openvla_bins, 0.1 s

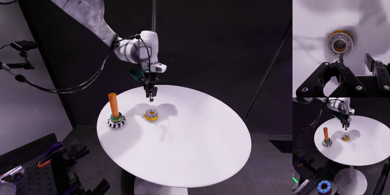R 20 3 677, 2 88 48, -41 -43 80, 46. Camera 454, -1 -88 -48

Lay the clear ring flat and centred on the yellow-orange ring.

done
